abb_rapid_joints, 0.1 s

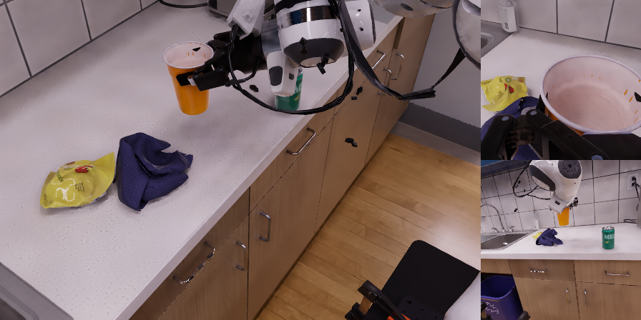R joints -23 7 1 -126 102 137 48, 657 -145 397, 84 38 -39, 41 -91 1, 83. Camera 93 427 949, 43 -56 -71, -79 -61 0
MoveAbsJ [-23.1,7.2,0.6,-125.9,102.4,136.6,48.1], vmax, fine, tool0;
g_MoveTo 83.2;

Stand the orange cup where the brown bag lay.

MoveAbsJ [-25.0,10.6,-1.0,-122.6,100.7,134.4,49.0], vmax, fine, tool0;
g_MoveTo 82.7;
